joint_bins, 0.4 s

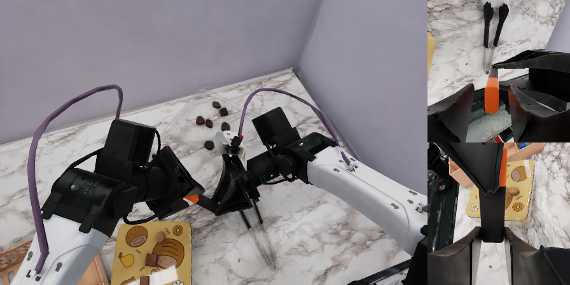R joints 12 97 71 -36 -73 -36, 307 -83 199, -5 97 -25, 92 -6 -39, 27. L joints -37 112 113 -59 16 -56, 329 -31 239, 26 -52 -81, 17 -80 57, 46. Camera 122 -9 765, 50 -18 -85, -33 -94 0

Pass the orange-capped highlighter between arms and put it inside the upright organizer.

128 128 128 128 129 128 39 128 127 126 130 129 129 1
